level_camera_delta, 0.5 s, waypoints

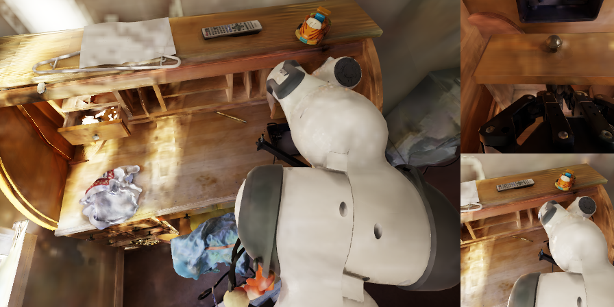R 261 611 594, -2 82 57, -99 6 -12, 19. Camera 1026, 0 87 49, 100 0 0

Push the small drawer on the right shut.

R499502502500500500481
